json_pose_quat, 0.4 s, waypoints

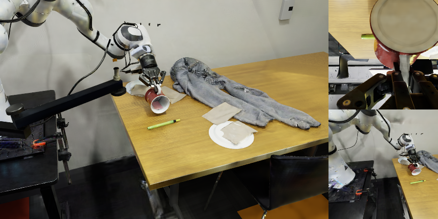R 640 93 116, 4 -82 -57, 100 4 1, 13. Camera 281 -1011 779, 28 79 -55, 95 -33 1
{"arm": {"position": [0.640, 0.093, 0.116], "rotation": [0.336, 0.615, 0.638, -0.319], "gripper": 0.013}}

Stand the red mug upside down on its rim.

{"arm": {"position": [0.653, 0.015, 0.160], "rotation": [0.306, 0.655, 0.594, -0.353], "gripper": 0.000}}
